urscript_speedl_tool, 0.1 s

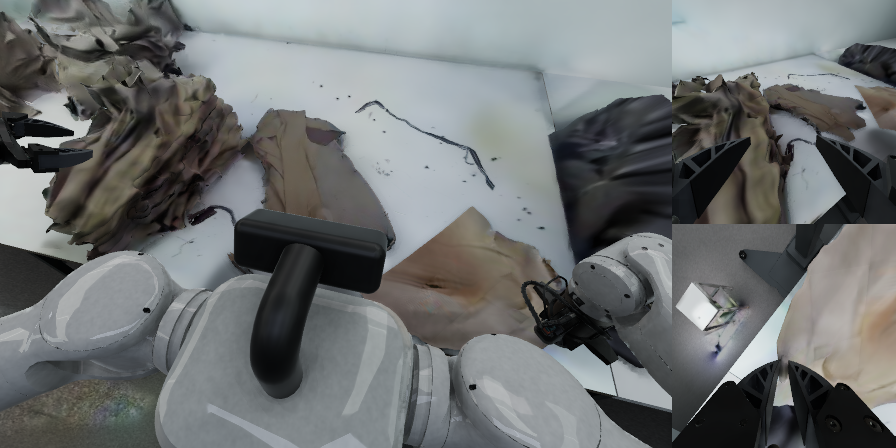R 418 614 175, 15 99 -4, -40 10 91, 10. L -478 389 454, 55 56 62, 74 1 -67, 90. Camera 718, 0 82 57, 100 0 0

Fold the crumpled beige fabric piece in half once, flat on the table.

speedl(in_tool([-0.006, 0.117, -0.155, 0.19, -0.28, -0.27]), a=5) # right
rq_move(255) # right
speedl(in_tool([0.000, 0.000, 0.000, 0.00, 0.00, 0.00]), a=5) # left
rq_move(0) # left
